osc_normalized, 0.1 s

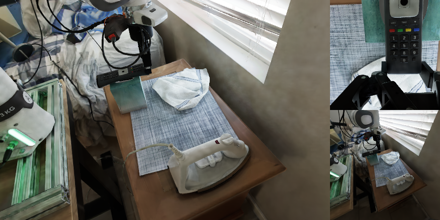R 409 76 150, -5 2 -100, 23 97 0, 52. Camera 280 -498 542, 19 65 -73, 90 -41 -13

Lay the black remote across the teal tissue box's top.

[0.000, 0.000, 0.000, 0.000, 0.000, 0.000, 0.59]
